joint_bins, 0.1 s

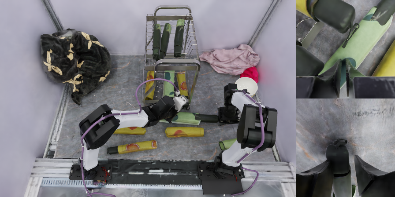R joints -11 95 54 -49 14 85, 258 -364 20, -5 -24 -97, -99 11 3, 34. L joints -56 112 66 10 -1 1, 287 -114 60, 46 -66 -59, -83 -56 -2, 8. Camera -158 12 962, 51 2 -86, 0 -100 -2

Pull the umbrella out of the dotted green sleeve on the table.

122 128 127 133 133 121 0 128 128 128 128 128 128 21
